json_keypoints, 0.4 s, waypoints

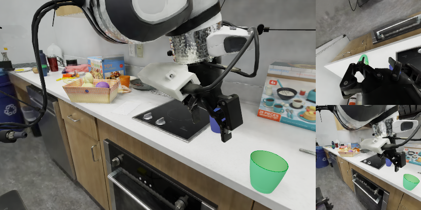R 498 -237 153, 25 -13 -96, 38 92 -2, 88. Camera 163 -372 351, 70 60 -37, 65 -76 0
{"arm": {"points": [467.9, -222.1, 268.5, 477.7, -286.8, 154.4, 519.1, -187.4, 152.5]}}

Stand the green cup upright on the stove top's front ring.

{"arm": {"points": [526.1, -317.0, 235.2, 541.2, -388.9, 126.1, 596.9, -296.6, 126.2]}}
